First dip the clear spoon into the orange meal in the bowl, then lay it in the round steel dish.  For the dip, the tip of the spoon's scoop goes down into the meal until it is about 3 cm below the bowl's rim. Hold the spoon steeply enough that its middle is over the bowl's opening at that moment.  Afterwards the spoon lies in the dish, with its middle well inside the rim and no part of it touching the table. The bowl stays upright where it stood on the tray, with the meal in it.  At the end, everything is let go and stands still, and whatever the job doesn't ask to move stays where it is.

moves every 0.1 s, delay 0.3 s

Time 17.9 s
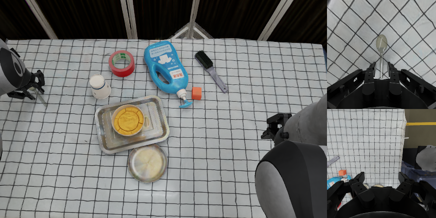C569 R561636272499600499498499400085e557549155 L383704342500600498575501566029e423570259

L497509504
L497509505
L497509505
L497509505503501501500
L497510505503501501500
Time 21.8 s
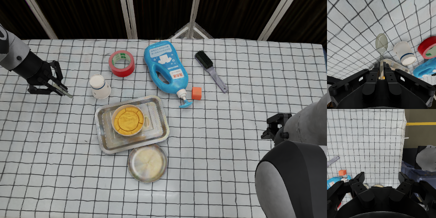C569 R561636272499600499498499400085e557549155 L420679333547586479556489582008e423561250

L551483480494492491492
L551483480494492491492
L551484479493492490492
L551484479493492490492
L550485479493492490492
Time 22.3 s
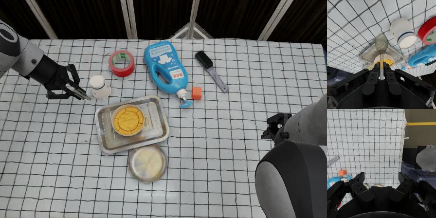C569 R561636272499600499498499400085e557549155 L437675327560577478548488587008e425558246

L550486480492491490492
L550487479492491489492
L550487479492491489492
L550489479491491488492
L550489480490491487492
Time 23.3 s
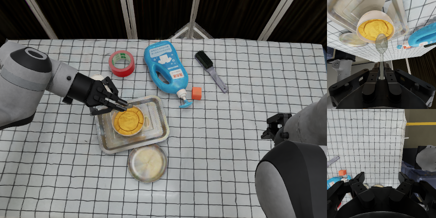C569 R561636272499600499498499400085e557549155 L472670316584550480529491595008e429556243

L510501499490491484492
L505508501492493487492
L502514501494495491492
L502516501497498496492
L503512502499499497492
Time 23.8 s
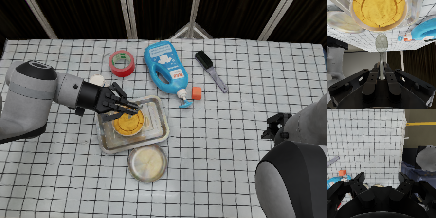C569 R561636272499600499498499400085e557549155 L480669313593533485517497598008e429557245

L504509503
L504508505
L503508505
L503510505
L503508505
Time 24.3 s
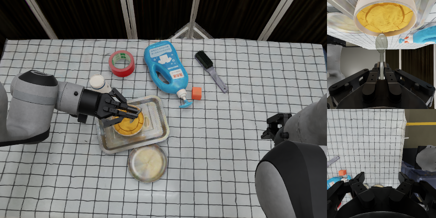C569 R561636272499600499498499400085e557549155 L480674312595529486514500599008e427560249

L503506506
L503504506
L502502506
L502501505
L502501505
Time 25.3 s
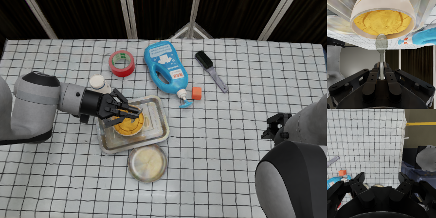C569 R561636272499600499498499400085e557549155 L480676313595527486514500599008e427562251

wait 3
L500503498
L501506498
L501510498
L500514498
L499515499
L497514500
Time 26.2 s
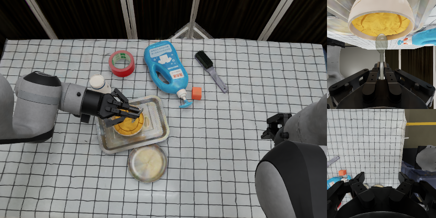C569 R561636272499600499498499400085e557549155 L480677314595527486514500599008e427563252

L496513502
L494513502
L493515502
L492516502
L492516501
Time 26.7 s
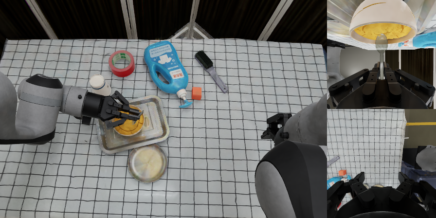C569 R561636272499600499498499400085e557549155 L480680313595527486514500599008e426564254

L493516501
L493516501
L494516501
L494515501
L494515501
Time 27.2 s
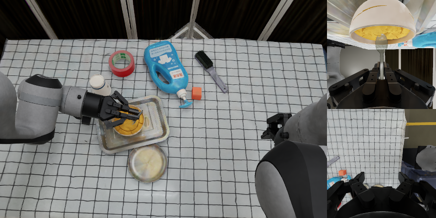C569 R561636272499600499498499400085e557549155 L480680313596525486514500599008e426565254

L494515501
L494515501
L498504500
L503492499
L504492499
L506493499
L505494498
L503496498499500503492
L502496498499500503492
L501496498499499503492
L501496498499499503492
L501496498499499503492
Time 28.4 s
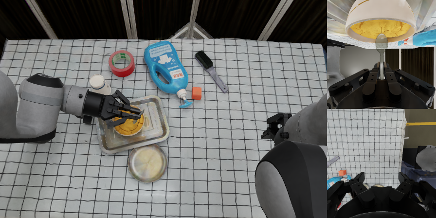C569 R561636272499600499498499400085e557549155 L481679313596525486515499599008e426565254

L502496497499500503492
L502497496
L501498495
L500500496
L499501497
L498502499
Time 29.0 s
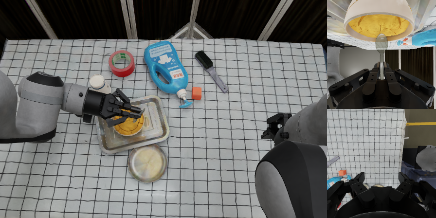C569 R561636272499600499498499400085e557549155 L482678314595527486514499599008e427564253

L498502500
L498501501
hold
hold
hold
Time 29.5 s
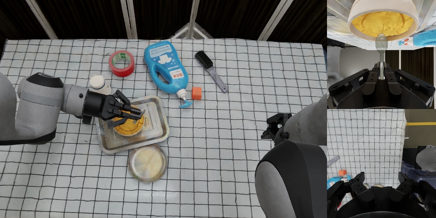C569 R561636272499600499498499400085e557549155 L482678313595528487514500599008e427563252

hold
L500505501
L500510501
L499510501
L498513501
L497514502
L496515503
L495516503
L495516504
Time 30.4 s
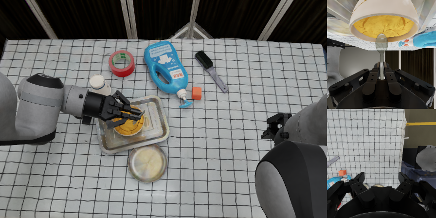C569 R561636272499600499498499400085e557549155 L481679313595528486514501599008e427563253

L495516504
L495515504
L496513503
L497511503
L498510503
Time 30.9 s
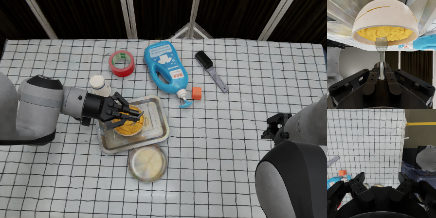C569 R561636272499600499498499400085e557549155 L480681313595528487513502599008e427564254

L498510503
L498510503
L498509502
L498507502
L499504501
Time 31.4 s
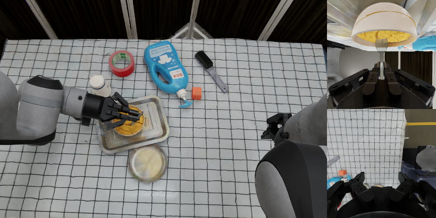C569 R561636272499600499498499400085e557549155 L480682313595528487513501599008e427565255

hold
L500498499
L500497499
L500496498
L500496499
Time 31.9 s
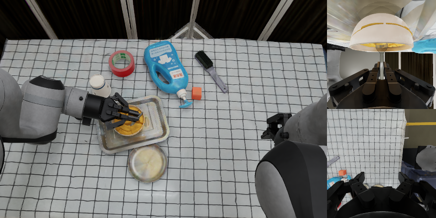C569 R561636272499600499498499400085e557549155 L479685314595528486514500599008e426567257

L500496499
L500496499
L500497499
L500497499
L500497499
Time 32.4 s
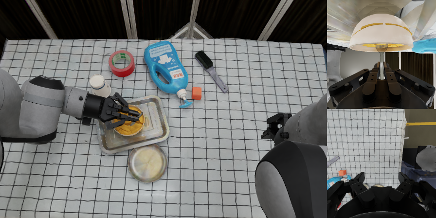C569 R561636272499600499498499400085e557549155 L479685314595528486515500599008e426567257

L500497499
L500497499
L500497499
L500497499
L500497499
L500498498
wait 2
L500500498
hold
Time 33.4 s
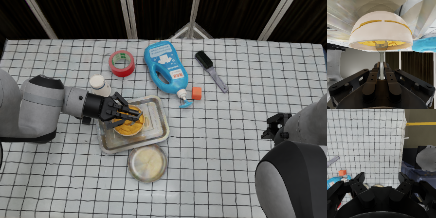C569 R561636272499600499498499400085e557549155 L479684314595528486515499599008e426567256

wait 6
L502496502
L504490502
L505481502
L506472501
L506461500
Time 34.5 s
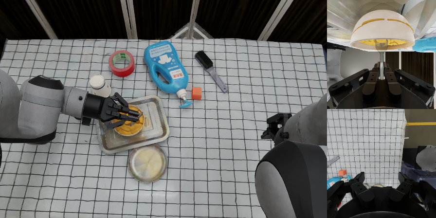C569 R561636272499600499498499400085e557549155 L479684313595528486515500599008e426566256

L505453499
L508459494503503507492
L512467488506506514492
L516480481509508520492
L519489477510509524492
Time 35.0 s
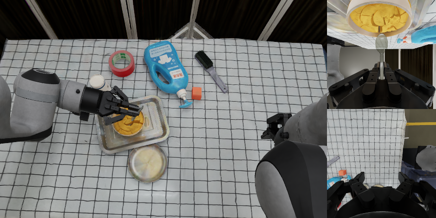C569 R561636272499600499498499400085e557549155 L480673314595528486514500599008e427561250

L519497472511510525492
L517503469511510525492
L514510466511509525492
L512515464511509525492
L511521462511509525492
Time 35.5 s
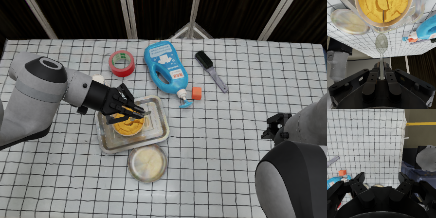C569 R561636272499600499498499400085e557549155 L485666308584551480526495596008e433550234

L510524462511510524492
L509529463511510524492
L508533464511510523492
L505525475509507517492
L504528477508507516492
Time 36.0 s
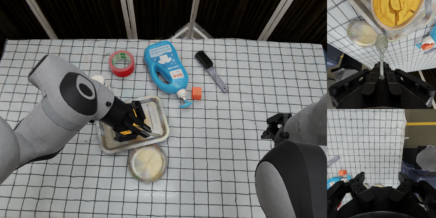C569 R561636272499600499498499400085e557549155 L490672295561576479540493592008e438545221

L503531478508507517492
L502527483507506515492
L505533483508506516492
L505536485507507515492
L505538487507506515492
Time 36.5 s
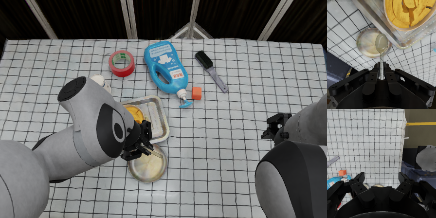C569 R561636272499600499498499400085e557549155 L491682284539590483550495586008e442544216

L506538490505506513492
L506536494504505510492
L507532497503504508492
L506528499503503506492
L506524500502502505492
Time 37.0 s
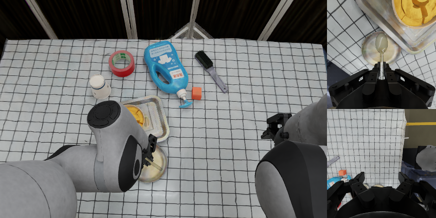C569 R561636272499600499498499400085e557549155 L490692278520597489557497582008e445545218

L505521501502502505492
L504519501502501504492
L504519501502501504492
L504519501502502504492
L504517500501501503492
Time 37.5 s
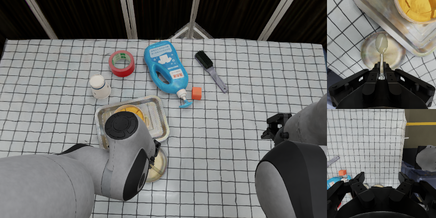C569 R561636272499600499498499400085e557549155 L491699277512599491560499580008e448547223

L505514501
L505512502
L504510503
L504509503
L505509503
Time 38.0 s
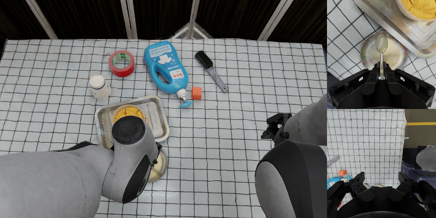C569 R561636272499600499498499400085e557549155 L491701276509599492561501579008e450548225

L505509503
L505507502
L504505503
L502502503
L501499503
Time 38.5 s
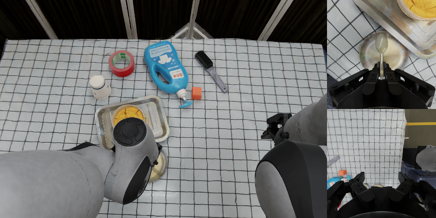C569 R561636272499600499498499400085e557549155 L491703276508599493561501579008e451549227

L500498502
L499497500
L499498499
L499498498
L499498498
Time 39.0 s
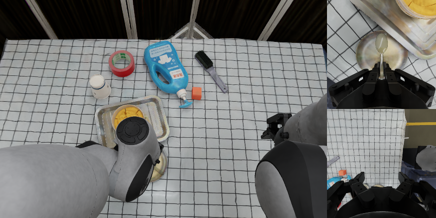C569 R561636272499600499498499400085e557549155 L492704277508599493561501579008e452550229

L499498498
L499498498
L499498498
L499498498
L499498498
L499498498
L499498498
L499498498
L499498498
L499498498
L499498499
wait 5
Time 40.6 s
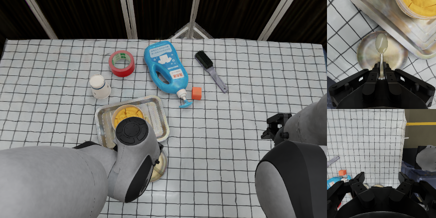C569 R561636272499600499498499400085e557549155 L492704277508599493561500579008e451549228

hold
L500501500500500500516
L500501500500500500516
L500501500500500500516
L500501500500500500506
hold
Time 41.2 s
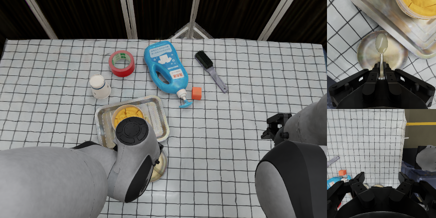C569 R561636272499600499498499400085e557549155 L492704277508599493561501579013e451549228

hold
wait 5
L500481501500500500514
L500461501500500500514
L500437501500500500522
L500418502501500500510
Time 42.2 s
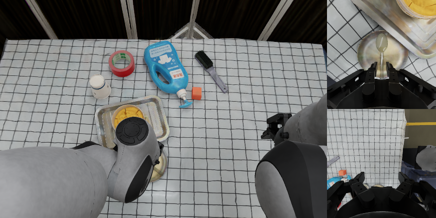C569 R561636272499600499498499400085e557549155 L492704277508599493561501579024e451549226

L499432502502500500509
L498454501
L497479499
L496497497
L497505497
